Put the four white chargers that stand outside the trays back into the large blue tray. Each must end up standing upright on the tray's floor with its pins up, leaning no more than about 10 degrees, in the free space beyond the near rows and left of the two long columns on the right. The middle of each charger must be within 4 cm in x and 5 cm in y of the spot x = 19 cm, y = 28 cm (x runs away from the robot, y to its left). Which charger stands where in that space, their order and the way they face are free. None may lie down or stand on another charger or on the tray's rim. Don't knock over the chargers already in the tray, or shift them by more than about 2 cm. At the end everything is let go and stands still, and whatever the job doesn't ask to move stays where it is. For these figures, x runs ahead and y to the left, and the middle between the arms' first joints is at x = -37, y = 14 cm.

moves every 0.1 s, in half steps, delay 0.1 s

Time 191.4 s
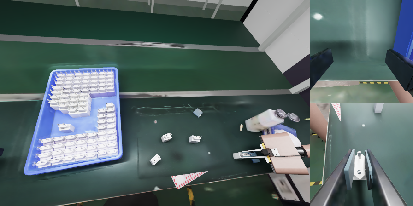C559 R616634270429570502504501600013e667578187 L381621267503600503599497514078e380602204

R500500502500500500487
hold
hold
hold
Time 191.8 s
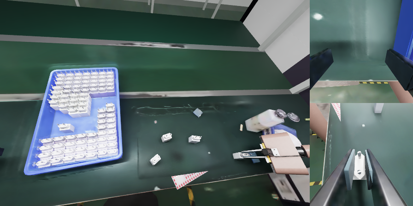C559 R616634270429571502503501600013e668578188 L381621267503600503599497514078e380602204

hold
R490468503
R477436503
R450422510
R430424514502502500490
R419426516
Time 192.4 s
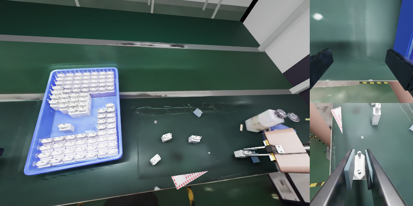C559 R607621272429571502505503600013e667577190 L381621267503600503599497514078e380602204

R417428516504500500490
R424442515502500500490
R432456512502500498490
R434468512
